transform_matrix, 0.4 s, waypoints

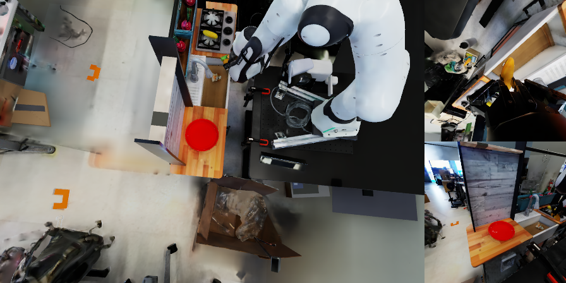R 473 -272 98, 18 -18 -97, 69 72 -1, 23. Camera 507 392 1144, 1 -21 -98, -99 -13 2
matrix: -0.700 0.690 0.183 0.473 0.666 0.724 -0.182 -0.272 -0.258 -0.005 -0.966 0.098; gripper: 0.023

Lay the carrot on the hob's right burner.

matrix: -0.573 0.768 0.286 0.513 0.688 0.641 -0.341 -0.446 -0.445 0.002 -0.896 0.131; gripper: 0.000
